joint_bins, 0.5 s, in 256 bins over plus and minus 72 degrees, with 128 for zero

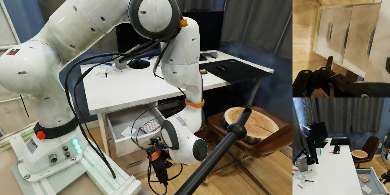R joints -41 54 -3 -123 59 132 -88, 316 -157 -143, 14 69 -71, 14 70 70, 88. Camera -121 -514 523, 62 58 -52, 68 -73 0

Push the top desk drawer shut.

130 128 138 124 135 134 129 255
